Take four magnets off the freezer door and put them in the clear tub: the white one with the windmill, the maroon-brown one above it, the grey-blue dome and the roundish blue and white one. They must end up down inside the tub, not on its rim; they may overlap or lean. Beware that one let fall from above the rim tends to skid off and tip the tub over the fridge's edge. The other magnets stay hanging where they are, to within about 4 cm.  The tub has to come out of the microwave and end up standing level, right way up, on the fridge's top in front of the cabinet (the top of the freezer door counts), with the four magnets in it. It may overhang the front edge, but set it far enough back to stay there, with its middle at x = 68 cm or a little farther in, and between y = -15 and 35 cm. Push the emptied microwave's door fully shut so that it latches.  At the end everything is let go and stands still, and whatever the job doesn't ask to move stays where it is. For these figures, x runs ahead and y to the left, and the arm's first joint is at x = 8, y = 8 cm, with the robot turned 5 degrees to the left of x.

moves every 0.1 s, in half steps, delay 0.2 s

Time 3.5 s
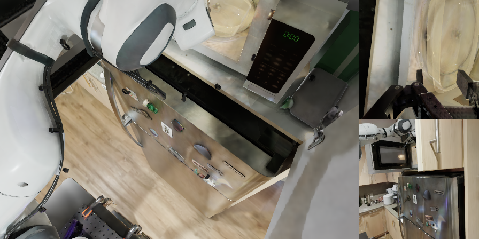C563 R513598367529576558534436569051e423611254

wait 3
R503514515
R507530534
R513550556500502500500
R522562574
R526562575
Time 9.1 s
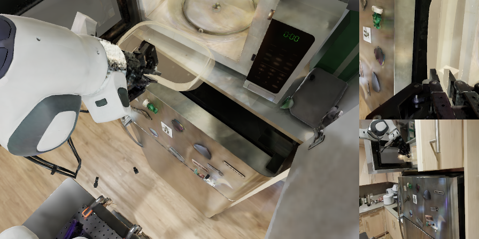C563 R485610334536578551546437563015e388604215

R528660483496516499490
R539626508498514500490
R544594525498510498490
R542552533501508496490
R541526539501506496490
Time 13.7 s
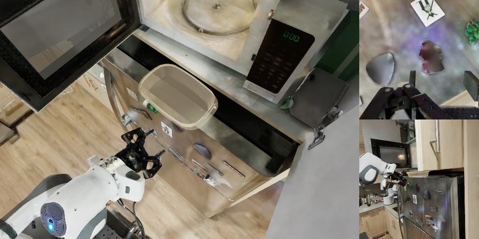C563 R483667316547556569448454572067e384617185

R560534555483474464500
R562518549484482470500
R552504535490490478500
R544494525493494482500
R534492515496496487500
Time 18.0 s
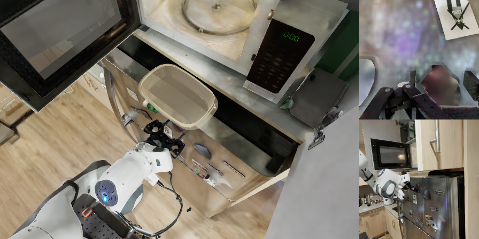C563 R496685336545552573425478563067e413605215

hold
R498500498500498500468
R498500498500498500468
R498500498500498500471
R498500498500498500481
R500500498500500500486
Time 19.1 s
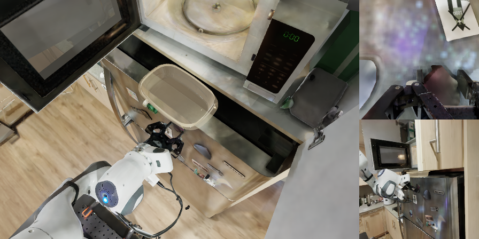C563 R496686335545552573425478562050e413605215

hold
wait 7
R486484477
R473468454
R452438425494498501490
R434414401488496500490
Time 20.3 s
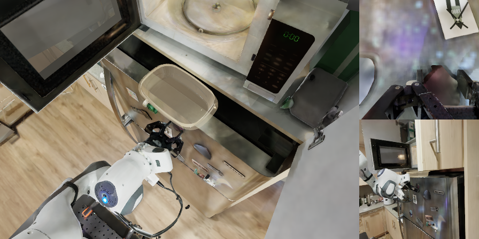C563 R496684335545551573425478562050e412606212

R428394402480494496490
R426384410473490494490
R429382427466488495490
R438384443462488496490
R453378462457490500490
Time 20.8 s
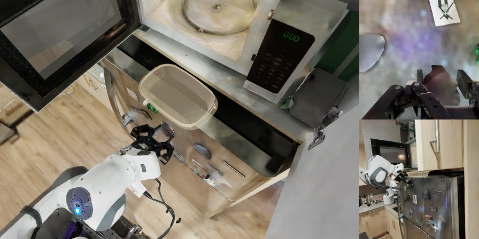C563 R487668323543559568424484562050e396612190

R464374476454492503490
R472372498455494511490
R476372518455494520490
R490388541458496524490
R504402562458498528490
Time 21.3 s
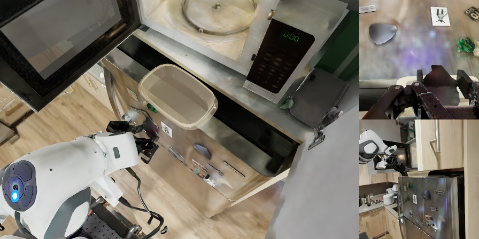C563 R478644312539575553421498562050e389619181

R523432588457500530490
R535454609457502530490
R548480626459502531490
R559498634459502531490
R563510635462502529490
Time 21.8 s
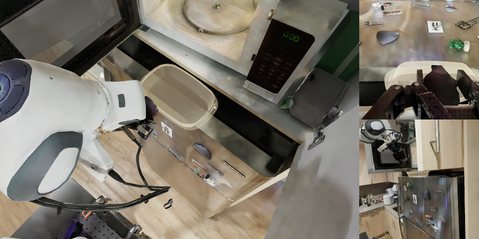C563 R478627316526591533423499564050e397609200

R563516633466502528490
R558532626466502526490
R556546619468500526490
R547576603471498525490
R541602588473498523490
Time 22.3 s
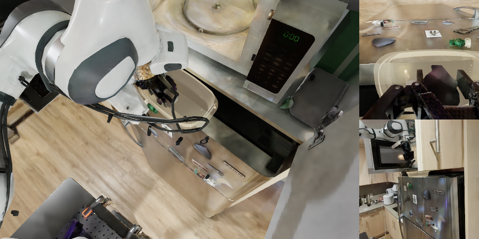C563 R487629331510599512426499567050e410604236

R531610568478496518490
R521606549485496515490
R509584535491496513490
R501564527496496511490
R498542522500494510490
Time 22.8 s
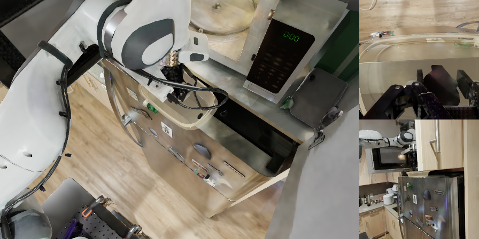C563 R493645341500600496427503569050e419611259

R496532522500494508490
R494528519502496509490
R494526519502496509490
R494526521502496509490
R494526521502496509490
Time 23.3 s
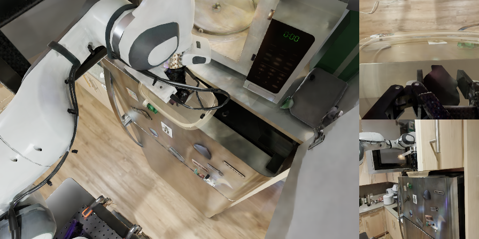C563 R494648341499600494427503568050e420613261

R496524518501496506490
R499520514
R500510510
R501502506
R501494504
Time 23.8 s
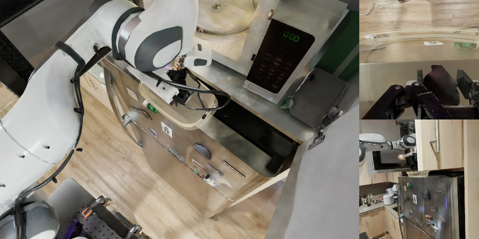C563 R493651343495600494426500567050e421613262

R502492502
R502492500
R502496500
hold
hold
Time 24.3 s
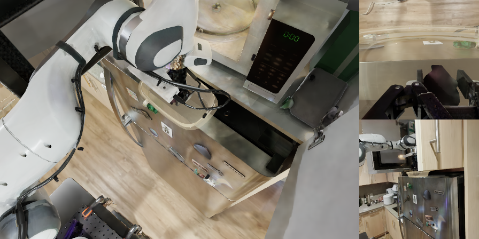C563 R493651344495600494426500567050e421614262

hold
R500500500500500500538
R500500500500500500538
R500500500500500500538
R500500500500500500528
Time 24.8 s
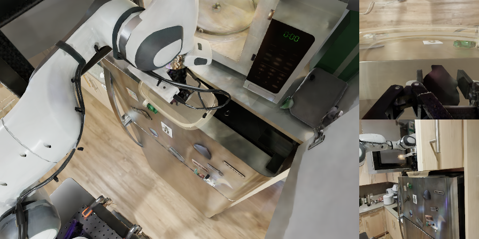C563 R493651344495600495426500567055e421614262

R498468498505498495519
R497434495513496488510
R487402475522494480500
R477380451527494475500
R462406415527496475500
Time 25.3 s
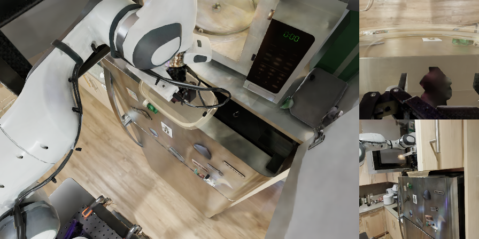C563 R494647345498600498425500566088e420613260

R449444390525498478500
R442492374522502480500
R437528367522506480500
R446564375525508478500
R454590383527508477500
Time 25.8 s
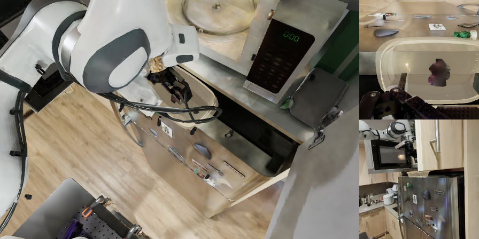C563 R492628332514598515425501566088e410605237

R475624399529508475500
R495648413530510473500
R516666432531508467500
R529674447530504463500
R538668461528498461500
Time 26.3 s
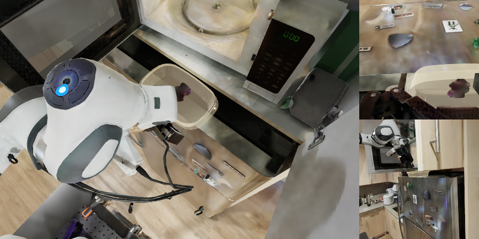C563 R492640315531590530429501570088e397606205

R544658472526492460500
R548640485522488462500
R552626494518484461500
R555610503512482462500
R561604510508480463500
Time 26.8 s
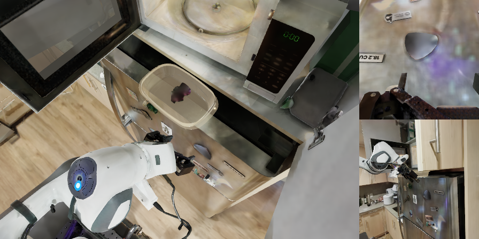C563 R504666309552573544429509570088e391609197

R555590511504482468500
R551578512501484474500
R533558511499490485500
R514538511498492491500
R502520511497494495500
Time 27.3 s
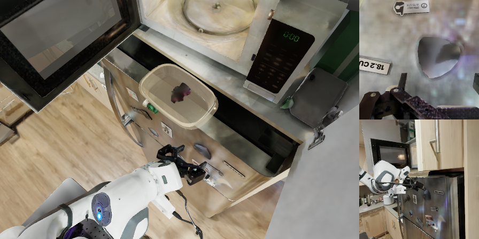C563 R514680309562557554426520565088e397605211

R498506508496496497500
R499502504
hold
R500504502
R500504500
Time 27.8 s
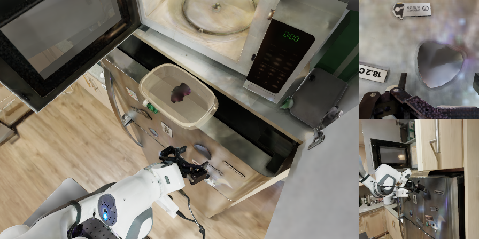C563 R515683310562556555425522563088e400603217

R500504500
R502504498
R502504498
hold
hold
